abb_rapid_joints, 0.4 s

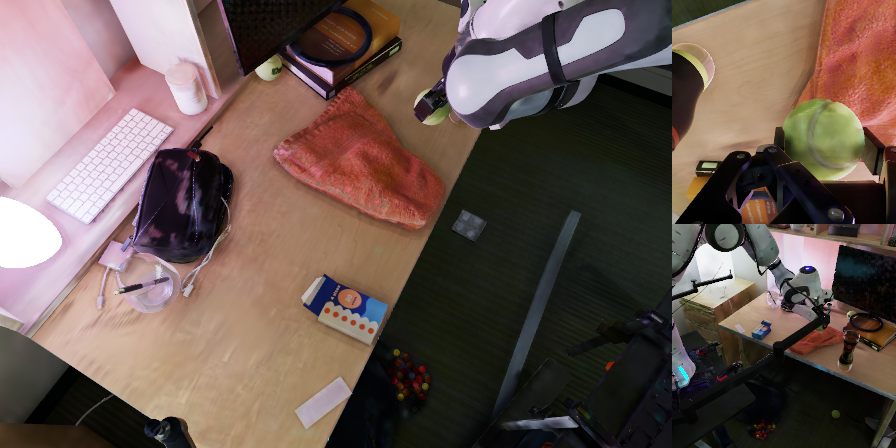R joints -11 40 -3 -108 13 166 -26, 688 -166 185, 31 -4 -95, 0 100 -4, 63. Camera 413 351 804, 32 -32 -89, -69 -72 1
MoveAbsJ [-10.6,40.2,-2.8,-107.8,12.9,166.1,-26.1], vmax, fine, tool0;
g_MoveTo 63.0;

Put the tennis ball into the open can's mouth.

MoveAbsJ [-8.6,32.9,-9.9,-112.0,16.3,171.4,-14.3], vmax, fine, tool0;
g_MoveTo 26.0;
